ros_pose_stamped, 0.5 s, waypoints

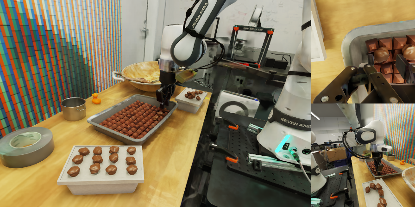R 466 -23 54, -1 0 -100, 13 99 0, 36. Camera 213 680 414, 35 -83 -43, -90 -43 9
pose: {position: {x: 0.4663, y: -0.0229, z: 0.0540}, orientation: {x: -0.065, y: -0.998, z: 0.001, w: 0.004}}
gripper: {position: 0.0364}

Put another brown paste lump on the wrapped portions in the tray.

pose: {position: {x: 0.4234, y: -0.0803, z: 0.1224}, orientation: {x: -0.038, y: -0.999, z: 0.001, w: 0.003}}
gripper: {position: 0.0431}
